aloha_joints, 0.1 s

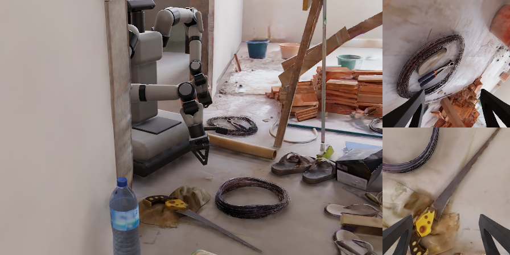R joints -31 44 -27 -100 16 75 -28, 521 -291 239, 30 1 -95, 51 -84 15, 73. L joints -65 89 -116 -128 -61 18 -84, 100 394 219, -30 65 -70, -64 41 65, 62. Camera 1239 -1474 866, -52 79 -34, 84 55 0
[-1.132, 1.556, -2.031, -2.237, -1.066, 0.317, -1.469, 0.69, -0.536, 0.768, -0.469, -1.753, 0.282, 1.304, -0.497, 0.81]

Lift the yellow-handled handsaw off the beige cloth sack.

[-1.132, 1.556, -2.031, -2.237, -1.066, 0.317, -1.469, 0.71, -0.467, 0.651, -0.362, -1.575, 0.438, 1.363, -0.266, 0.82]
